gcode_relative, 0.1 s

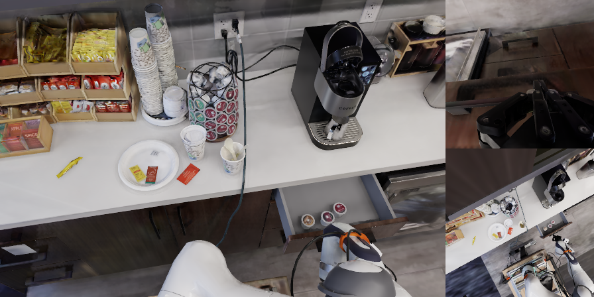R 195 -504 -124, 50 -4 -86, 11 99 1, 0. Camera -147 -64 1078, 58 -6 -81, -12 -99 -1

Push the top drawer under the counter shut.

G91 G1 X7.7 Y0.2 Z-0.2
